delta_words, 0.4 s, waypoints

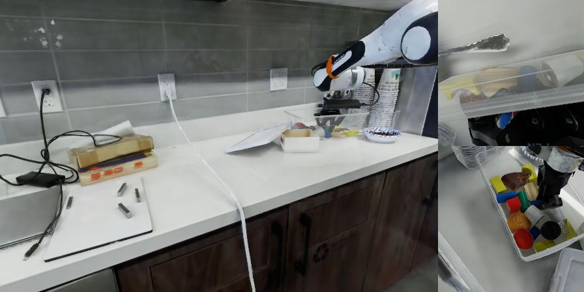R 497 304 1061, -1 99 16, -100 -2 8, 28. Camera 329, -1 32 95, 100 4 0

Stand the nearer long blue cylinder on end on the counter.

R left 2 up 157 near 2 tipnear 4 cw 12 tipleft 13 close 28
